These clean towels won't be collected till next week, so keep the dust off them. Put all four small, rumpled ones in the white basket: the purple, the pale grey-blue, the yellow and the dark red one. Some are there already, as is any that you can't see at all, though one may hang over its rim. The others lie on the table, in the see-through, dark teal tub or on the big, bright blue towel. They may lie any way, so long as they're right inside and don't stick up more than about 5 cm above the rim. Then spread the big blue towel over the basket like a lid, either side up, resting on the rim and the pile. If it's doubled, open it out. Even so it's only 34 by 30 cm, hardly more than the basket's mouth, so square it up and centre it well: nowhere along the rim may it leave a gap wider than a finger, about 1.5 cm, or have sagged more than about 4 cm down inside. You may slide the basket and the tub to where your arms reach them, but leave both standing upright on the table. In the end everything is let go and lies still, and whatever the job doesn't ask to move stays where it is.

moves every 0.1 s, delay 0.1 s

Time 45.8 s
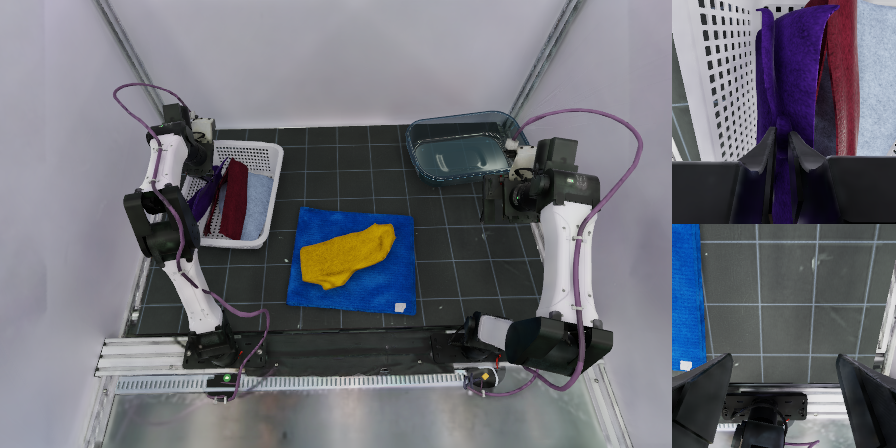C560 R592683358500586550600499501086 L407713415504591542600500491009

L504528519504505498491
L504528516502504498521
L504528514501504499521
L504528512500504499519
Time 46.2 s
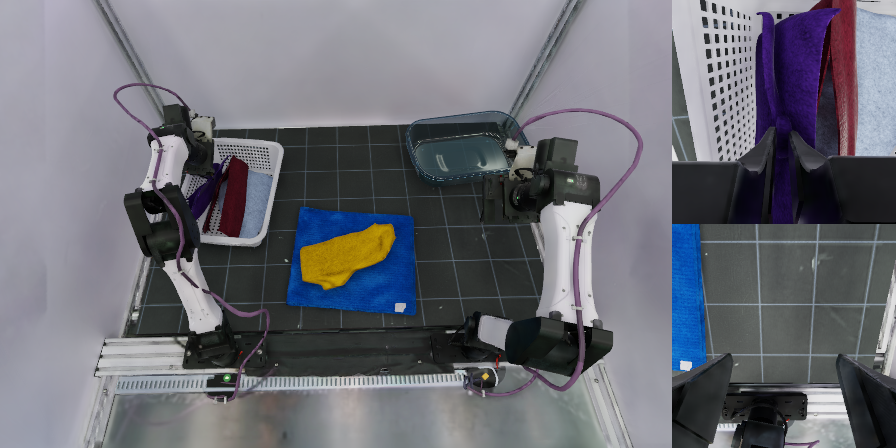C560 R592683358500586550600499501086 L407713418505589546599500490018

L503530508498504500500
L503530505497503499500
L503529504496503499500
L504529503496503499500
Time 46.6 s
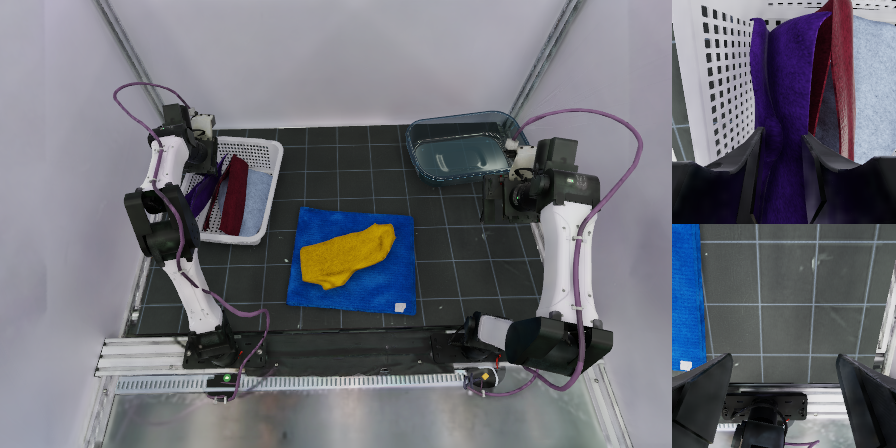C560 R592683358500586550600499501086 L407713420505587548599500490028

L504524502496503499500
L504519501496503499500
L506501496496504499500
L508484491496505499500
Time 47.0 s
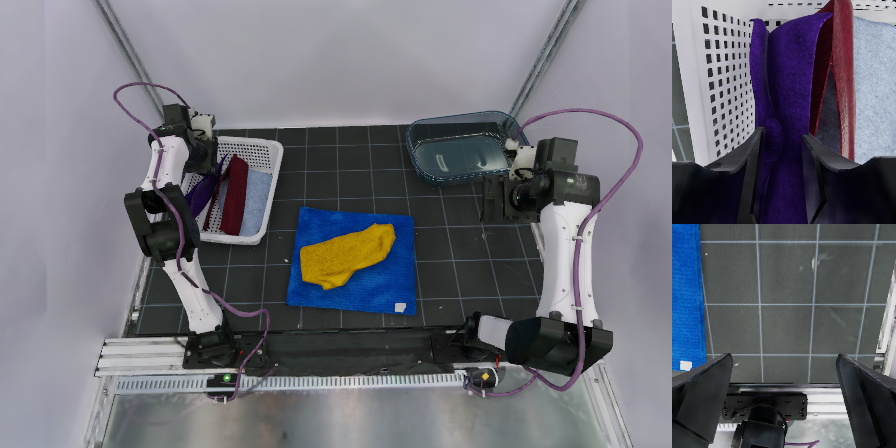C560 R592683358500586550600499501086 L407713420505587548599500490028

L521470480495509500540
L534458470494514500540
L553453460495521501540
L566445453497527501517
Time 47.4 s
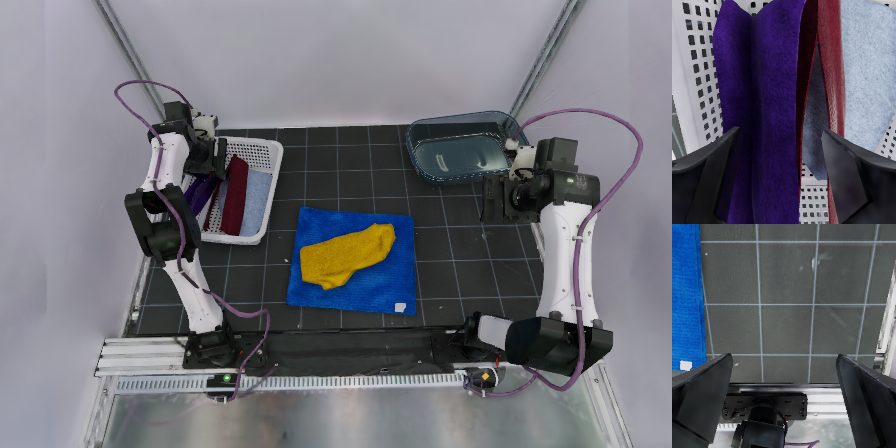C560 R592683358500586550600499501086 L413709414508591540599498484071

L573443450499530501512
L573452446498531501500
L570476446495530502500
L567497447493529503500
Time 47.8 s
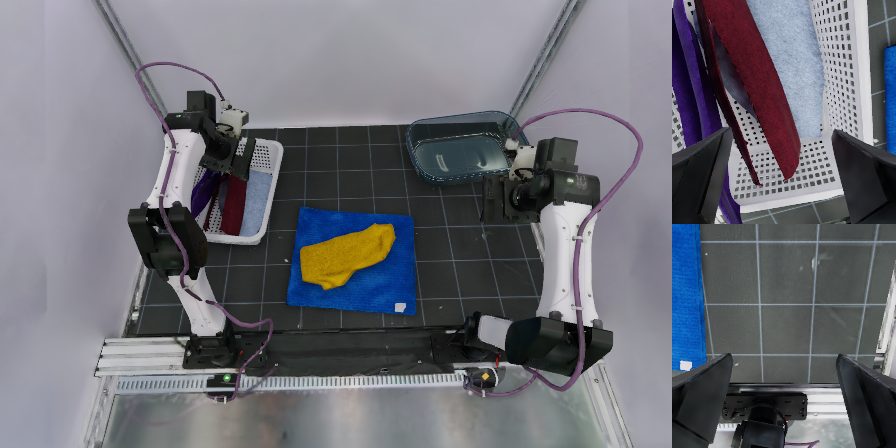C560 R592683358500586550600499501086 L435693402518590539591501458083

L565512450492528504500
L563516454494527504500
L561515458497526504500
L560512462499525504500
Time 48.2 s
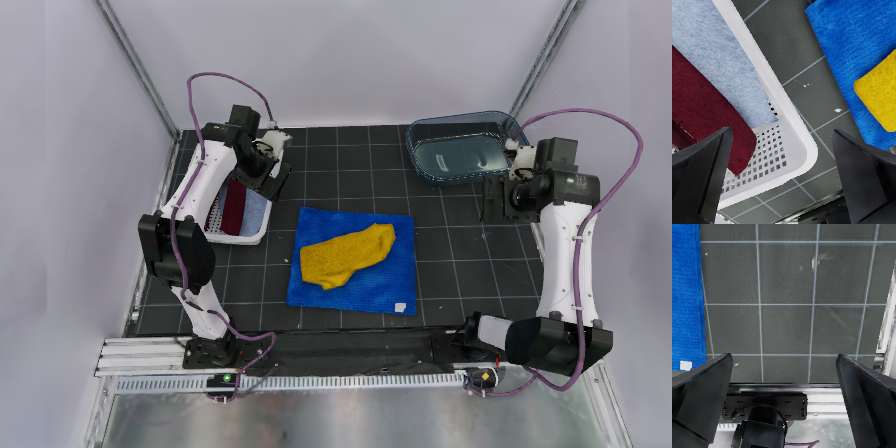C560 R592683358500586550600499501086 L453699388523594525579497438083

L560510466501524504500
L560510470502524504500
L560512469502524504500
L560514469501523504500
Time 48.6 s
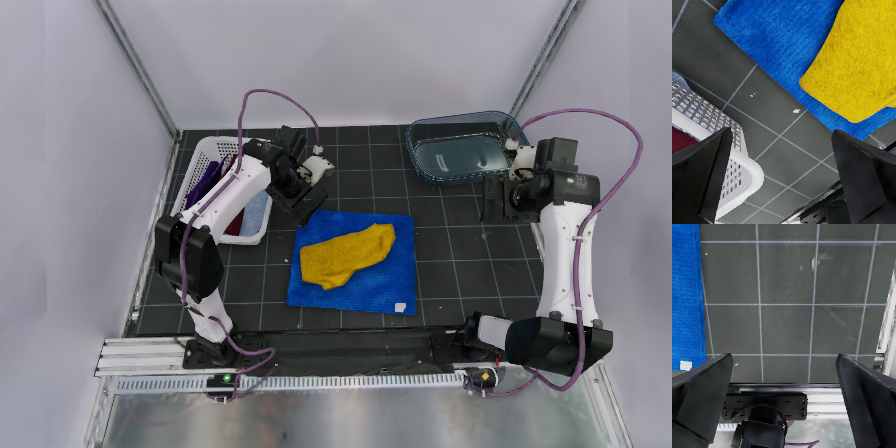C560 R592683358500586550600499501086 L475704374525596515558498419083

L560518469500523504500
L560524470498523505500
L558528475498521505500
L557526481499519504500
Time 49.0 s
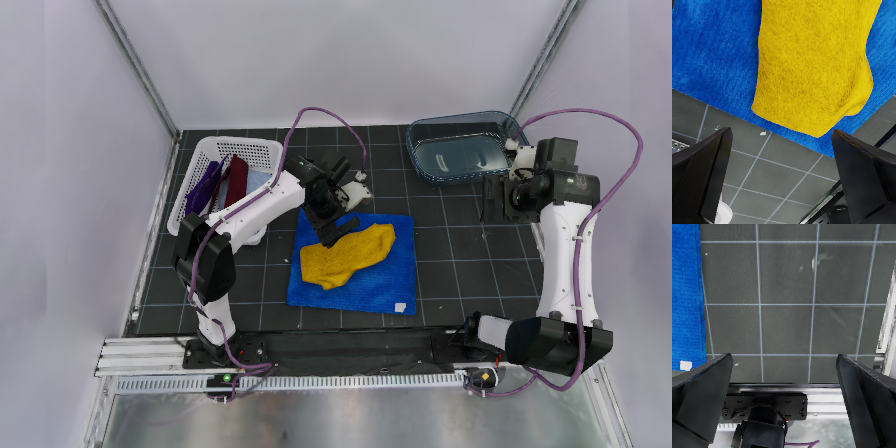C560 R592683358500586550600499501086 L493711362523597506537497407083

L550525497502514502500
L543526509503509500500
L530523516504505499500
L522518518504503499500
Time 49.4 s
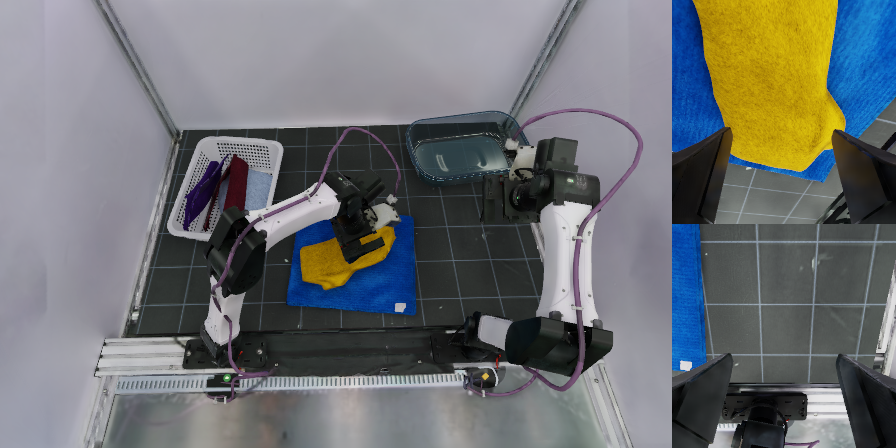C560 R592683358500586550600499501086 L504720359521598502528496404083

L516507513504503498500
L513499510504503497500
L511495508503503498500
L509495506503503498500
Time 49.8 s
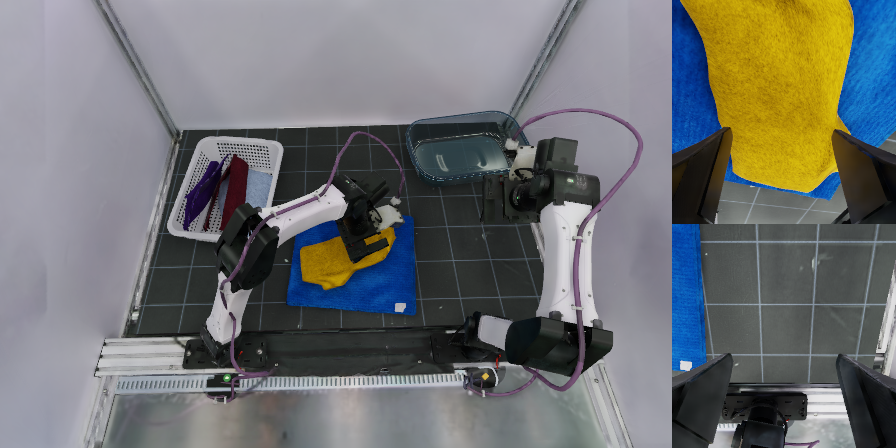C560 R592683358500586550600499501086 L507724361521598503528497404083

L508495505503503499500
L506497504502503499500
L506497504502503500500
L504499502501503500500
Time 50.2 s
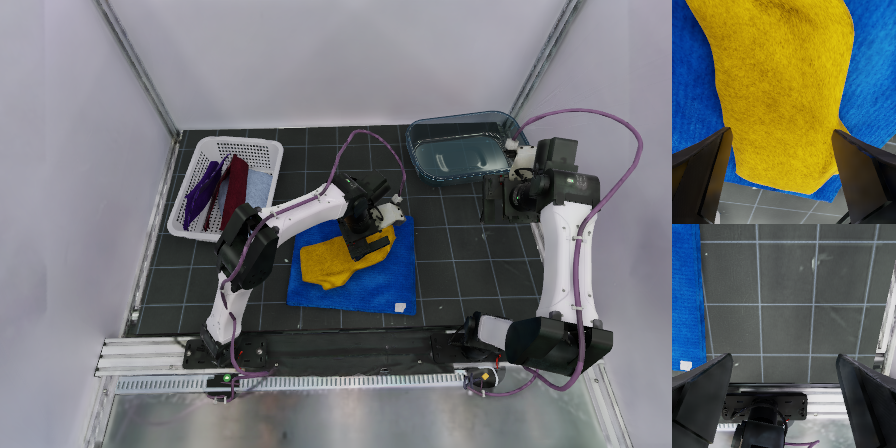C560 R592683358500586550600499501086 L509723363523597504527498404083

hold
L499502497
L498501498
L498501498
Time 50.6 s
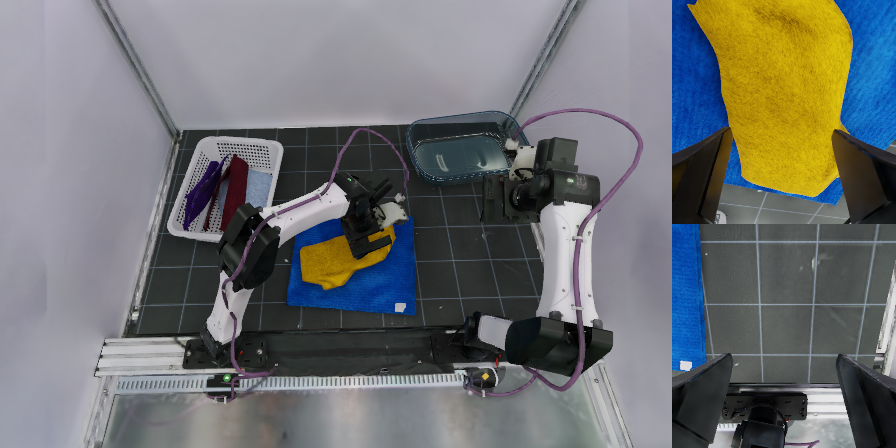C560 R592683358500586550600499501086 L510723363523597505525499403083

L498501498
L498501498
L498501498
L498501498
L498501499
L499501499
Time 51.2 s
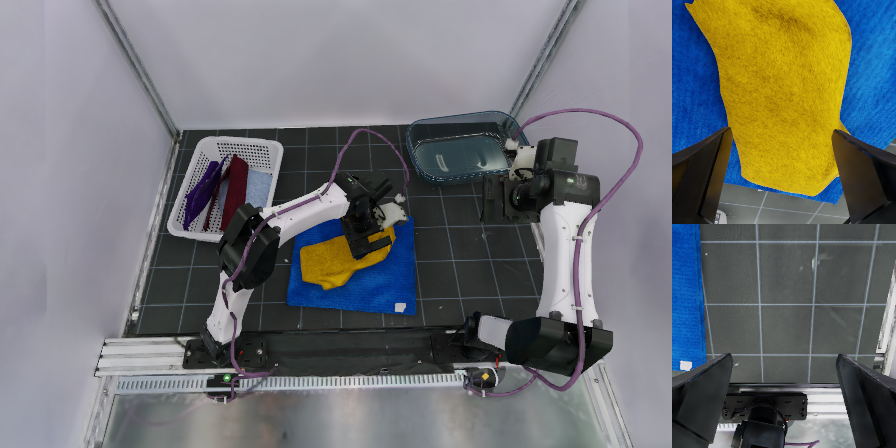C560 R592683358500586550600499501086 L509723363523597505525499403083

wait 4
L494494501500498500500
L489488502500495500500
L476472506500490500500
L465455510501484499500
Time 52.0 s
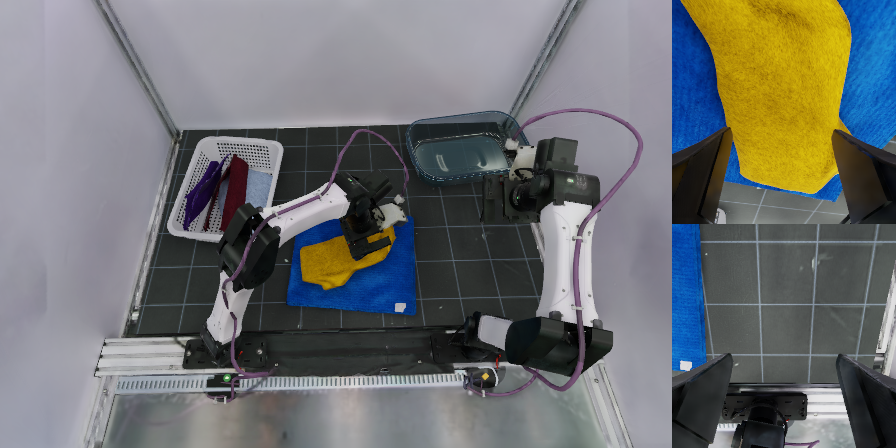C560 R592683358500586550600499501086 L508723362521598503525498403083

L451442514502479498500
L443431518504475497500
L433435519505474496500
L426446518504473497500
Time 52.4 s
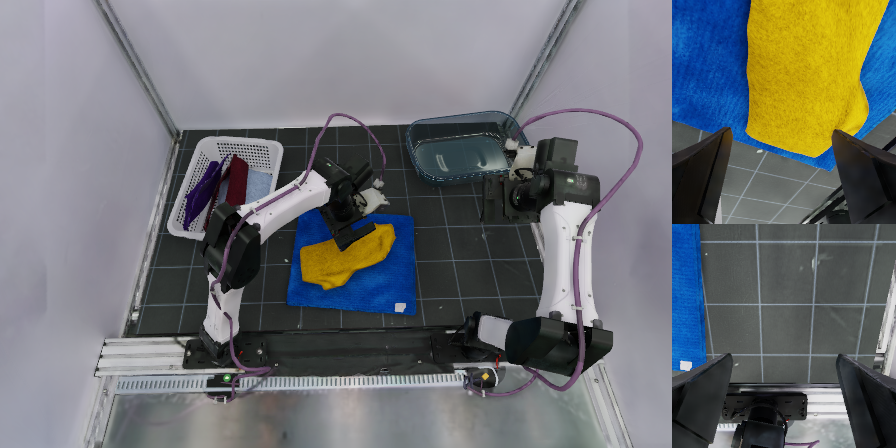C560 R592683358500586550600499501086 L493710368519598508544498410083

L418459515503473498500
L413469513501473500500
L412476509499474501500
L414477510499475500500
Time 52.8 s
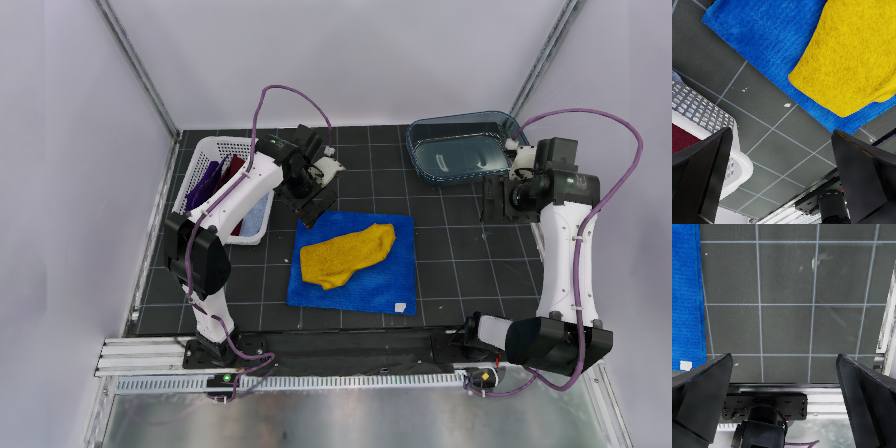C560 R592683358500586550600499501086 L471699375518597515565500424083

L415477509499476500500
L417474509500478500500
L420471510502479499500
L423468513504480499500
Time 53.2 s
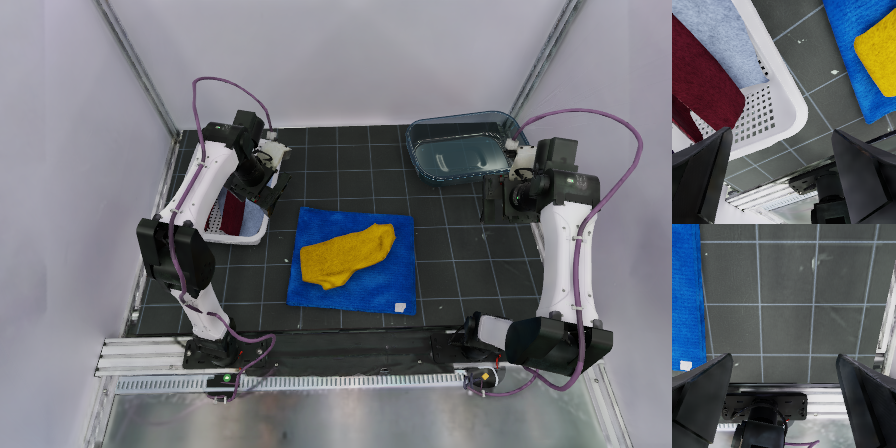C560 R592683358500586550600499501086 L444695380511598516584499446083

L430479512501483499500
L437491511498485499500
L445506509494487499500
L451513507493488499500
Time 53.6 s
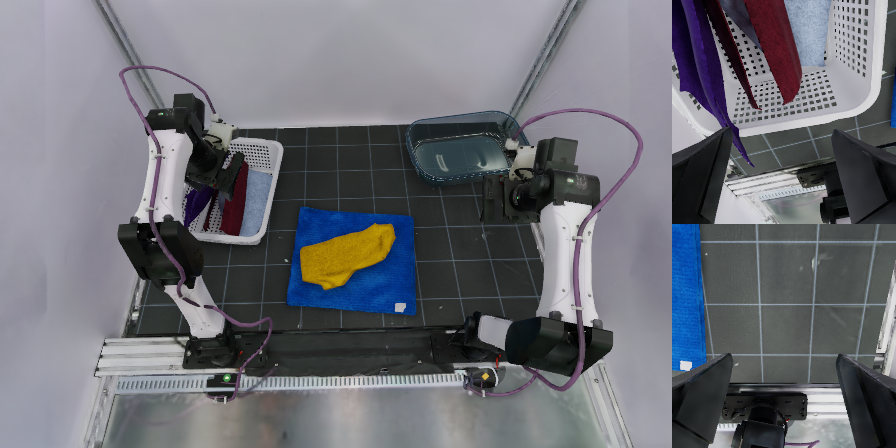C560 R592683358500586550600499501086 L418690386506598520595501468083

L454512507494489499500
L454510508495489500500
L463506507497491501500
L470504504498493501500
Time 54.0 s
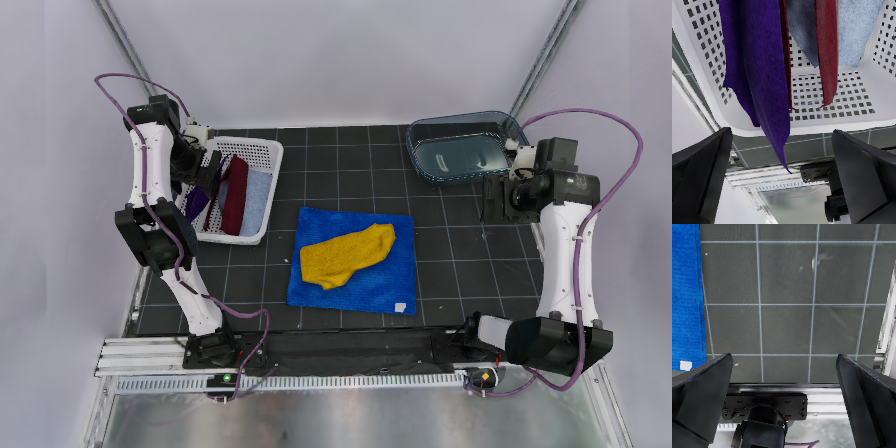C560 R592683358500586550600499501086 L406694389504599514598499479083

L483500500499497501500
L492496499
L495494499
L496495499
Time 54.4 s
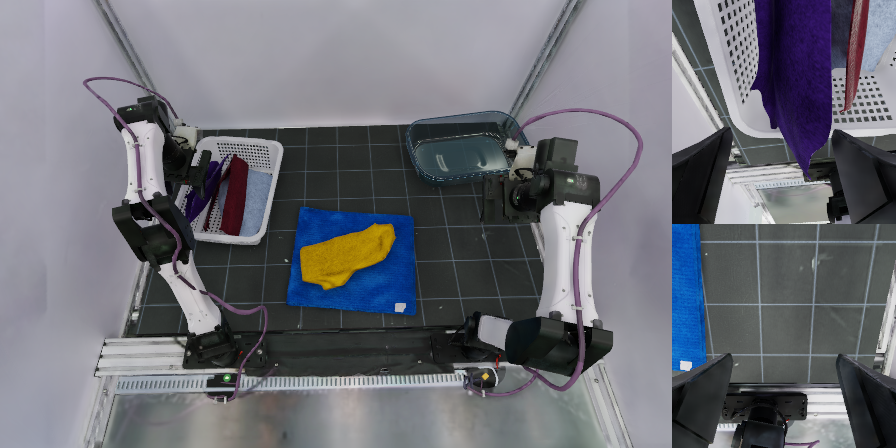C560 R592683358500586550600499501086 L401696390503599512599498484083

L496495499
L495495500
L496496500
L497496500
